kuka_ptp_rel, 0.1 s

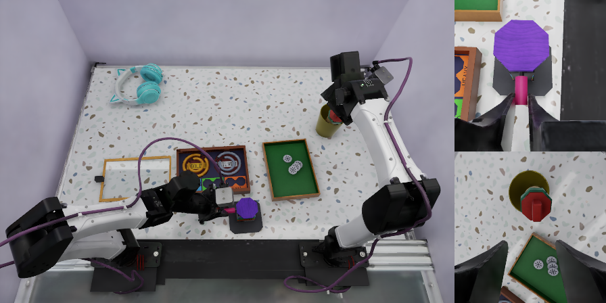R joints 8 87 89 -58 31 55, 371 -314 245, 54 -44 -72, -77 -60 -21, 60. L joints -58 64 21 12 23 14, 112 15 83, 8 -87 -49, -99 -10 1, 13. Camera -170 24 964, 48 -1 -88, 0 -100 1

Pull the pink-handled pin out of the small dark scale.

R: GRIP(60.2)
L: PTP_REL {A1 0.70, A2 -1.36, A3 -0.45, A4 -1.12, A5 0.60, A6 0.41}
L: GRIP(0.0)
